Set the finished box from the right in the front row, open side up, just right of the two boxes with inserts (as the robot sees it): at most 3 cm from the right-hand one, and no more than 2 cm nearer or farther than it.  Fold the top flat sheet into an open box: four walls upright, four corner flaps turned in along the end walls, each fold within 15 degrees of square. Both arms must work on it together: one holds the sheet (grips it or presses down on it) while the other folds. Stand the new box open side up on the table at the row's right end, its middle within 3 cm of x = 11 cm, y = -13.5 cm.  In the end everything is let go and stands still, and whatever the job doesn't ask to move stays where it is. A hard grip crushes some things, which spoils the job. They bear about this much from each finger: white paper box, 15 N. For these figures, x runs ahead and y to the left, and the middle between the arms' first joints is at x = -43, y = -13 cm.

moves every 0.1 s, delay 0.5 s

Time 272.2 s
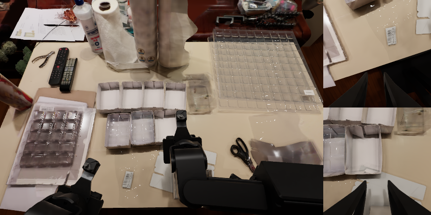C564 R515638287497586550600499507035e582591252 L459632249508597524595500467026e390568206

R499501489508500502509
R499505488502500502506
R500505491
R500497500
R500496502
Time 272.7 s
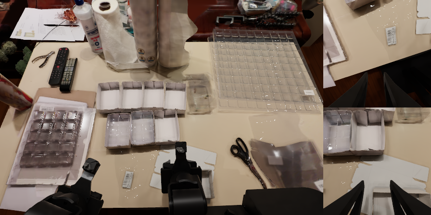C564 R514639273498578563600499505044e581605243 L459632249508597524595500467026e390568206

R501496502
R501496502
R501496502
R501497502
R500498502
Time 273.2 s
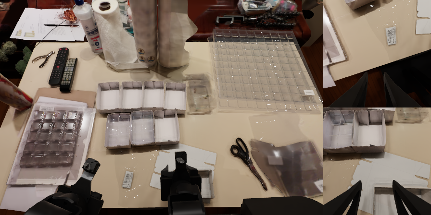C564 R514641270497575566600499506051e581609240 L459632249508597524595500467026e390568206

hold
hold
hold
hold
R497499499501500501500e499506495
R489497495502498502500e496518484
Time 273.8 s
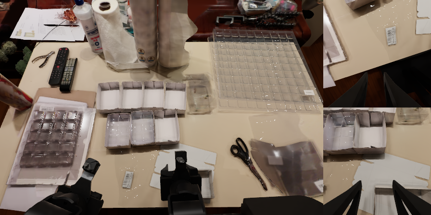C564 R514640270496575566600500506051e580610239 L459632249508597524595500467026e390568206

R480497488502497504500e491535467
R475500479501497506500e484548449
R480498479501500507500e481552436
R494501484501503504500e481548428
R506507487499506501500e481541425
R515514486497507499500e483531428
R517515488496506498500e486521441
R513512490497504499500e491511461
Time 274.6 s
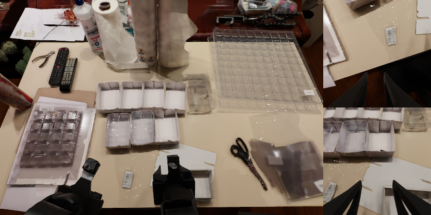C564 R507637268491569572599502510051e578621226 L459632249508597524595500467026e390568206

R505506494e495505482
R499501496
R497500497
R497500497
R498501497
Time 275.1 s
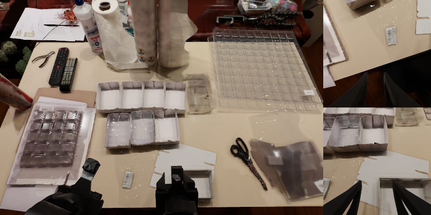C564 R512640264498569573600499503051e571637196 L459632249508597524595500467026e390568206

R498501497
R498501497
R499501497
hold
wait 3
R500510499
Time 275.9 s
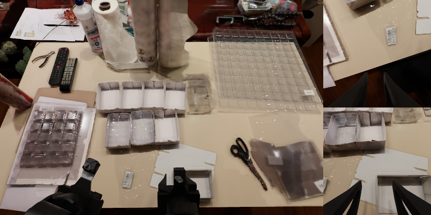C564 R512640263499569572600500502051e570638192 L459632249508597524595500467026e390568206

R501518498500501499500
R501523496
R500523497497500499500
R500518499
R501516499
R501515498e507499505
R502514498e508499507
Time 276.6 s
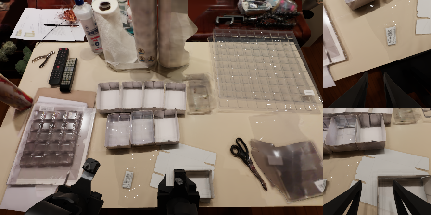C564 R512642263499567574600500501051e570639191 L459632249508597524595500467026e390568206

R502513500500498497500
R501509502501499498468
R500508502500499498468
R500507501499499498466e505498509
R501505501500499498486e505498509
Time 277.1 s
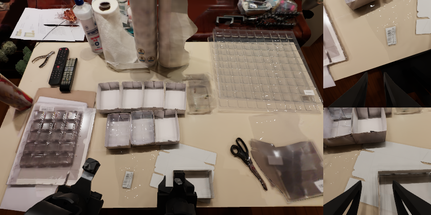C564 R512649262499569572600502500051e570639189 L459632249508597524595500467026e390568206

R501502503
R502503502
R501503501
R501503501
R501502502
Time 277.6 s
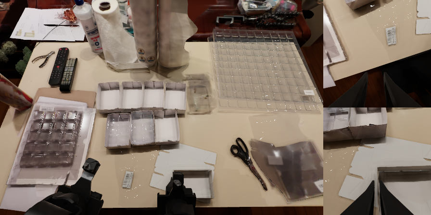C564 R512652262499569572600501500005e572639190 L459632249508597524595500467026e390568206

R501502501
R501502500
hold
hold
hold
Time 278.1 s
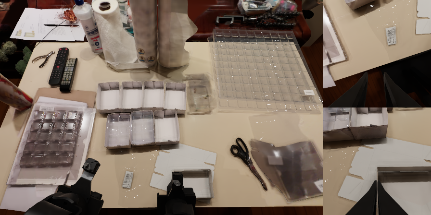C564 R512652262499569572600500501001e572639191 L459632249508597524595500467026e390568206

R500496500
R500492500
R499479501
R499468502
R496464505503497503500
R495467505503494503500
R498475507502488502500
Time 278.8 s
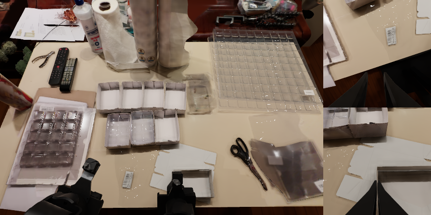C564 R512653262500570571600499501001e573639192 L459632249508597524595500467026e390568206

R501481508502484502500
R506485511503483501500
R503488510503482501500
R503489510504482501500
R503491509503481501500
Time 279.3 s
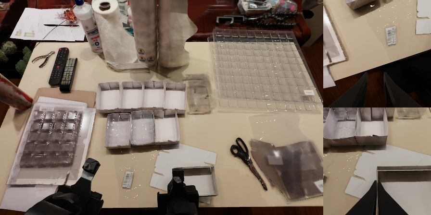C564 R512643262495571570600499508001e575637197 L459632249508597524595500467026e390568206

R506491510502482501500
R508490512503483501500
R509489514503483501500
R510490515503483500500
R511490517503484500500
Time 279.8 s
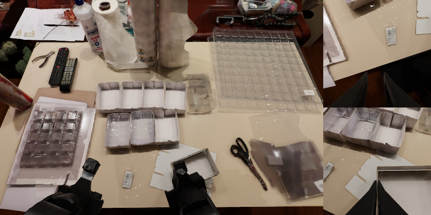C564 R512641266471571565592500540001e591632206 L459632249508597524595500467026e390568206

R511494517502484500500
R513496518502484500500
R514497519502484500500
R515497521502484499500
R514497521501484499500
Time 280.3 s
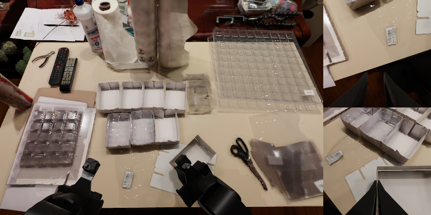C564 R513640269449570550571501570001e607623213 L459632249508597524595500467026e390568206

R514498521501484499500
R514500520501484499500
R514503519500484498500
R514503519500484498500
R514503521500484499500
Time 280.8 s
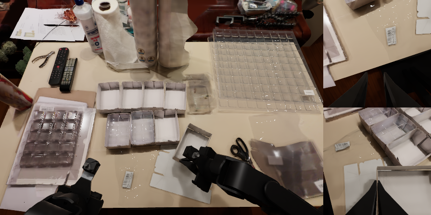C564 R518639274434569531543501590001e617610222 L459632249508597524595500467026e390568206

R512504521500484499500
R509512519500488499500
R501515514500492499500
R497514505499495500500
R497512502
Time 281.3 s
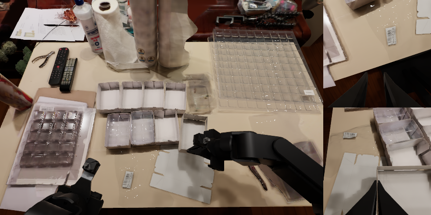C564 R524638281428569508511500599001e619598232 L459632249508597524595500467026e390568206

R495508502500498500500
R493508500
R492507500500497500500
R493506499500497501500
R494506500
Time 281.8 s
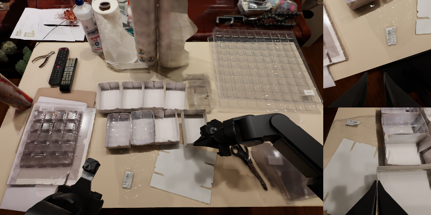C564 R529643287428569496495500600001e615592239 L459632249508597524595500467026e390568206

R493506500501498500500
R492504498
R491501497
R492499497
R492500497
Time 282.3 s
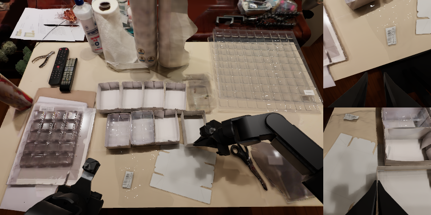C564 R530648288428569495493501600001e613593240 L459632249508597524595500467026e390568206

R492500497
R492500497
R493499497
R497500498
hold
hold
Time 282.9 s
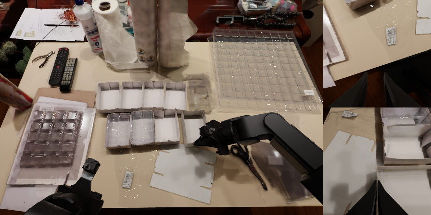C564 R530649289428569495493500600001e612593241 L459632249508597524595500467026e390568206

hold
R496502501
R494504502
R492505502
R495506503
R497504503
R497502503
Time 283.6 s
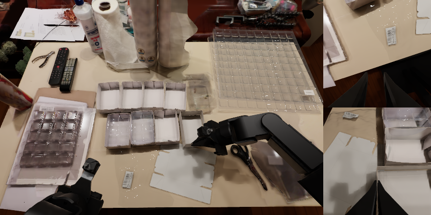C564 R528649288428569494492500600001e611593241 L459632249508597524595500467026e390568206

R496500502
R495500502
R495499502
R496499502
R498499502
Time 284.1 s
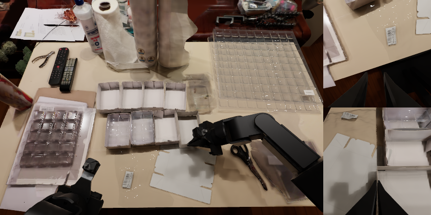C564 R525651288428569493491500600001e608594242 L459632249508597524595500467026e390568206

R500500502
R500500502
R500499502
hold
hold
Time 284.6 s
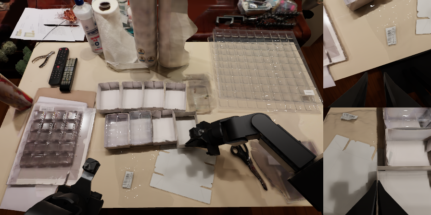C564 R523651288428569493490500600001e607594243 L459632249508597524595500467026e390568206

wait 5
R499502501
R499504502
R499505502
R501506501
R502504500500500499505
R502502500500499499505
R501501499500499500505
R501501500500500500505
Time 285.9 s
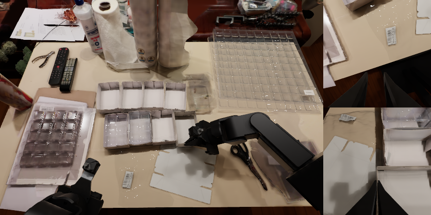C564 R523652289428569493491500600001e606594243 L459632249508597524595500467026e390568206

hold
R501502499500500500520
R501501499500500500520
R500501499500500500512
hold
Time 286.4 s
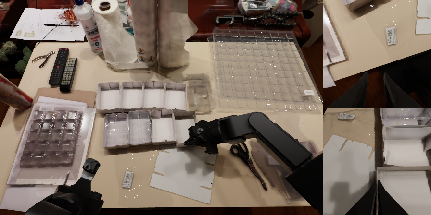C564 R523652290428569493491500600003e605594243 L459632249508597524595500467026e390568206

hold
hold
hold
R501499500
R500497500
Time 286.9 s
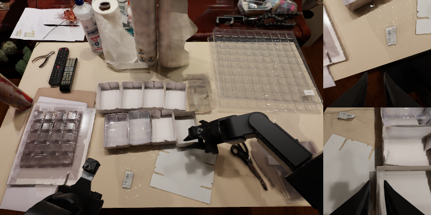C564 R523653290428569493491500600022e605594243 L459632249508597524595500467026e390568206

R500491500
R500485500
R501475498500501501500
R507466501
R523465499503509500500
R535467495503515500500
R539474484502514501506
R534486480500512501506
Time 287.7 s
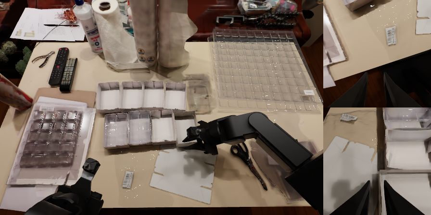C564 R522650288429570492490502600022e607594242 L459632249508597524595500467026e390568206

R523484483500510502500
R513486490501506501500
R511488491501504501500
R513491494500506501500
R516493493500506500500
